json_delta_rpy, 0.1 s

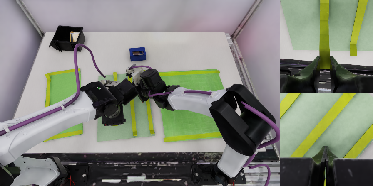R 354 10 23, 52 53 -66, 72 -70 1, 0. L 187 98 97, 24 4 -97, 11 -99 -2, 16. Camera 3 8 709, 45 -1 -89, -1 -100 1

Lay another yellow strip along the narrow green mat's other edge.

{"right": {"rotation": {"roll": -0.3, "pitch": 0.3, "yaw": 0.0}}, "left": {"position": {"x": 14.5, "y": 1.4, "z": 16.1}, "rotation": {"roll": 0.4, "pitch": -4.0, "yaw": -0.2}, "grip": 0.00}}
